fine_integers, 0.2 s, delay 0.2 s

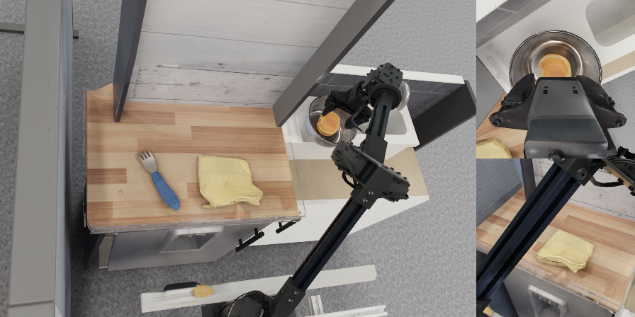R 384 -256 67, 0 2 -100, -47 -88 -2, 51. Camera -3 250 720, 38 -35 -86, -13 -94 32
38375,-25631,6671,-30308,7632,4,5050

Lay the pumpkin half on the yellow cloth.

38404,-25216,5342,-30271,7561,72,5137
